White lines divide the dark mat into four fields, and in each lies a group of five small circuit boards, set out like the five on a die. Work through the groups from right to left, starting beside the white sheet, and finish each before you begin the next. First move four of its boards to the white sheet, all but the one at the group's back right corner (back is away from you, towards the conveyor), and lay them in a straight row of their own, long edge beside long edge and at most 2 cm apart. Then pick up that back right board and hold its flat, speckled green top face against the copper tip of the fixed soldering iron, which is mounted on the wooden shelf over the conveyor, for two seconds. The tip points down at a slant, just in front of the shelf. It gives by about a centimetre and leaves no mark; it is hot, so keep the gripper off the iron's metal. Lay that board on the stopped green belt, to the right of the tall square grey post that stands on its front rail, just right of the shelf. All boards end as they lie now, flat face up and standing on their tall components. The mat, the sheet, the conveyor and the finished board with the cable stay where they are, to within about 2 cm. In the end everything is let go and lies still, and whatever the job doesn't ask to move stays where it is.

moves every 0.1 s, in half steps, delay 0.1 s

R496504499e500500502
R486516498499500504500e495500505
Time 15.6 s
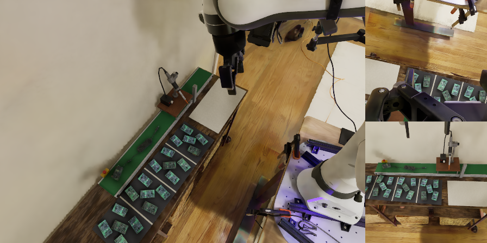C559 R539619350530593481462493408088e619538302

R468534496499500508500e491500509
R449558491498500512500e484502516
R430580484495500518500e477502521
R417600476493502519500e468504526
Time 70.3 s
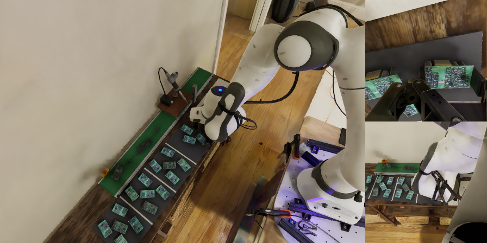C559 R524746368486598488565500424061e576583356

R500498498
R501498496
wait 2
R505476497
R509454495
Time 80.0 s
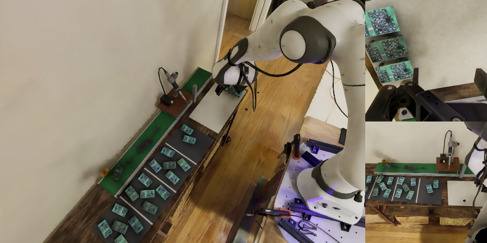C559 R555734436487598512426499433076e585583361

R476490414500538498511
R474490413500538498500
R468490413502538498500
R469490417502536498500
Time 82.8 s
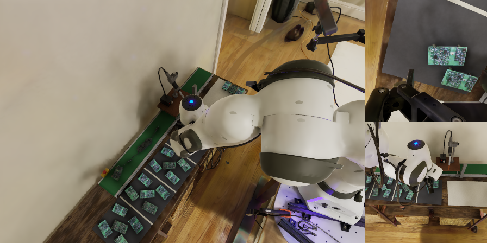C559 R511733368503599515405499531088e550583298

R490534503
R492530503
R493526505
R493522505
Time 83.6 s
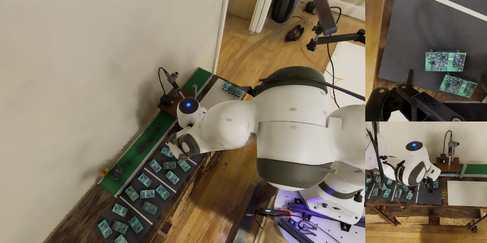C559 R509736368505599516405499532088e549586297

R499512506
R499508504
hold
hold
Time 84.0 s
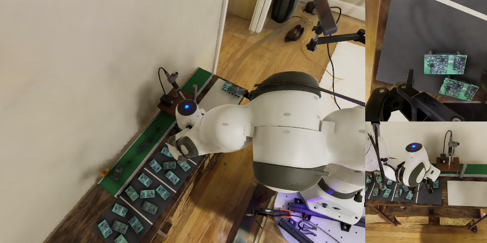C559 R509738368506598516405500532088e548588297

R502494500
R502494500
R502494498
R503496496
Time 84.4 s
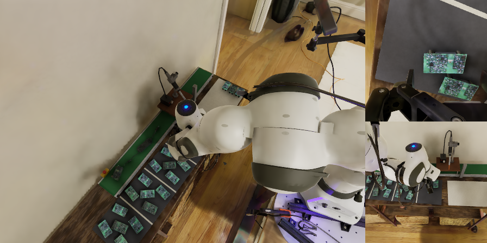C559 R509738369506598517405500531088e548589297

R501496496
R501496496
R501496496
R501496496
R501496496
R501496496
R503496496
R503496496
R505498497
R504498499
R506500499
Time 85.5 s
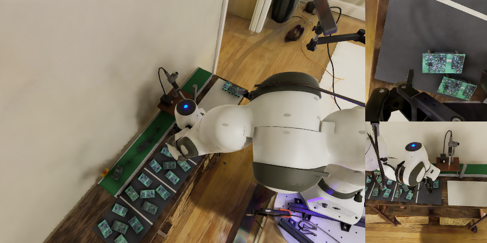C559 R509738368506598517405500531088e548588297

R506500499
R504500499
hold
hold
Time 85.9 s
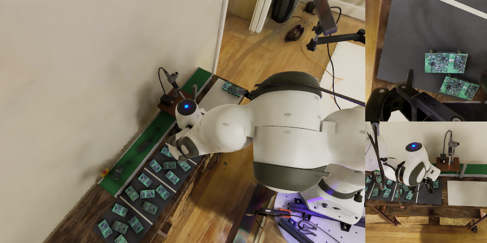C559 R510738368506598516405501532088e548588297

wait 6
R497514506
R493524507
R493524507
R492532511
R492536515
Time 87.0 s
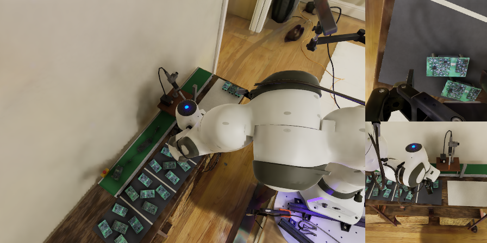C559 R510739367506599515405501532088e548588297

R490538517
R490540517
R487542518
R487540518
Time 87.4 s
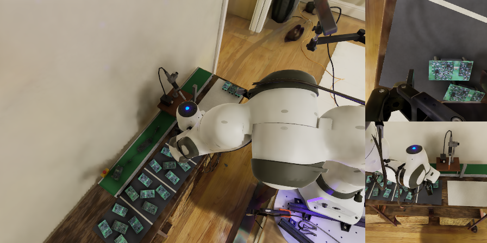C559 R510741366506599515405501532088e548589298

R490536517
R494534515
R494530515
R492526515
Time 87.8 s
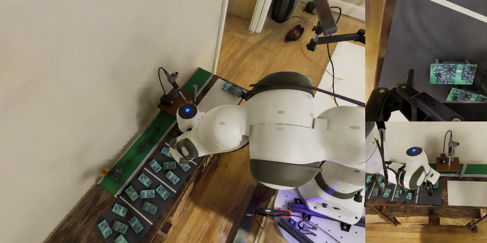C559 R511743366507599515405502532088e547590299

R490524515
R490522515
R490522515
R490522515
R490520515
R492516511
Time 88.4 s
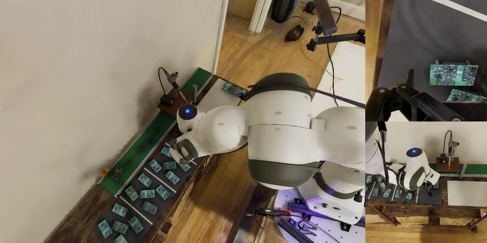C559 R511744367506599516405501532088e546592299

R493510507
R495504503
hold
R498494498
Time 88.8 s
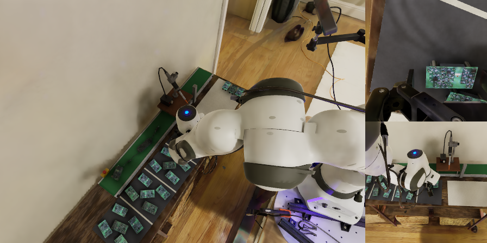C559 R510747368506598517405501532088e545595299

R500492498
R502494498
R502494498
R502494498
R503494496
R503494496
R503494496
R503494496
R505494497
R505496497
R507496497
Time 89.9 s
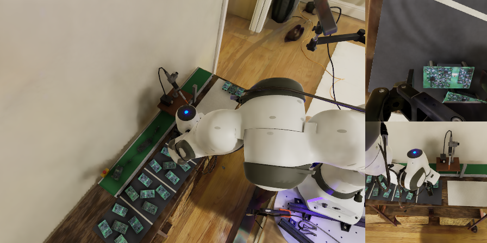C559 R509746368506598517405500531088e545595299

R507498497
R506498499
R504498499
hold
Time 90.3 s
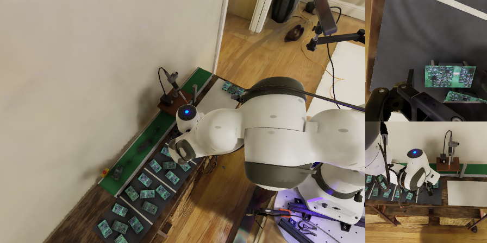C559 R510746368506598517405500532088e546594299

hold
hold
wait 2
R500502500500502500460
R500502500500502500460
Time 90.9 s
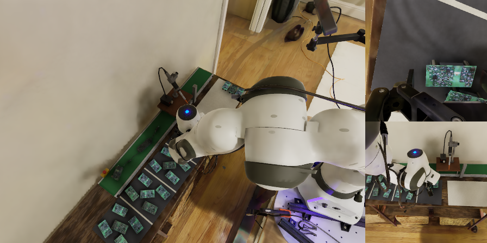C559 R510746368506598516405500532087e546594299

R500502500500502500460
R500502500500502500460
R500502500500502500460
R500502500500502500460
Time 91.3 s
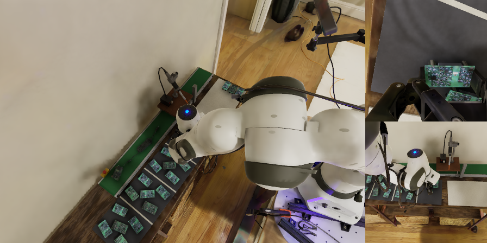C559 R510746368506598516405500532061e546594299

R500502500500502500460
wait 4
R505480497
R509456495
R512430502
R515408508
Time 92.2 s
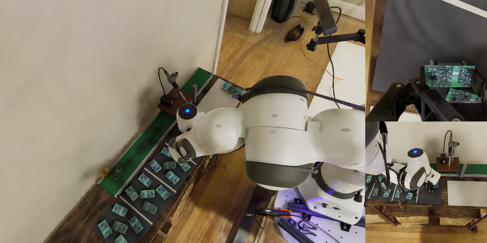C559 R510744369506598516405500533061e546592299

R528416528500490500490
R542432544500480500490
R553452556500474498490
R559470571500466498490
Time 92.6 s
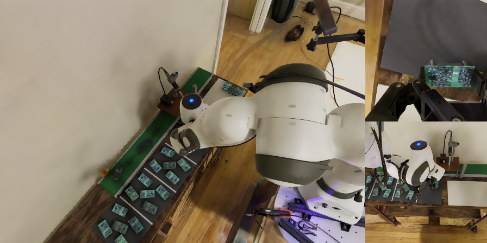C559 R515733374505599516404500529061e550584301

R558480579502460500490
R550486574502460500490
R546488573502458502490
R542488573502456502490
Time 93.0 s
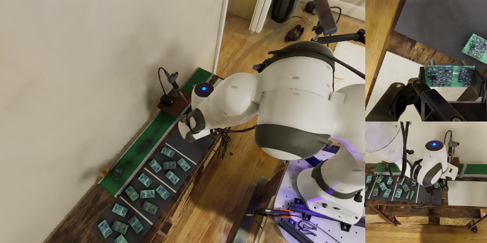C559 R525732386503599517401501513061e553581312

R537486570502458502490
R538486572502456502490
R538484576502456502490
R532486573502458502490
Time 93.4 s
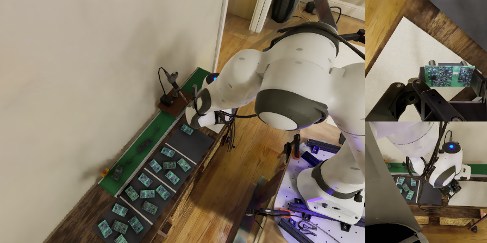C559 R533732397500599516400501494061e557579325

R531486579502458502490
R526488585504456503490
R520488584503458505490
R518490589503458505490
